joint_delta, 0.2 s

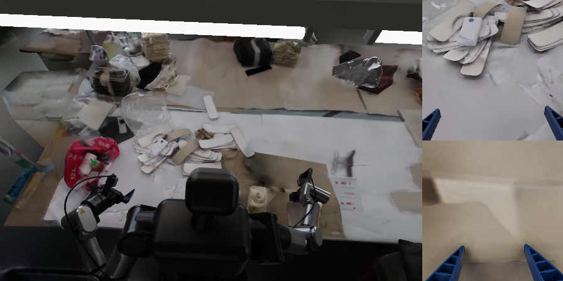R joints -10 -47 -11 -64 130 -68 65, 325 -531 13, 23 0 -97, 2 -100 1, 60. L joints 29 25 55 -124 -87 -78 -39, 248 416 259, 77 -30 -57, -37 -93 -1, 101. Camera -192 -34 1362, 56 2 -83, 6 -100 1

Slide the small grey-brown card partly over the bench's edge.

R514501498482499497506499
